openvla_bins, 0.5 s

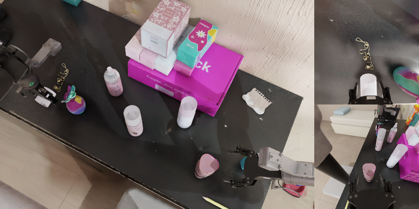R 202 170 841, -80 3 60, 24 -90 36, 70. L -395 -24 1086, 0 35 94, 89 43 -16, 69. Camera 1030, 0 -36 -93

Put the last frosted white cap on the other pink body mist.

128 128 128 128 128 128 254 128 128 128 127 128 129 255
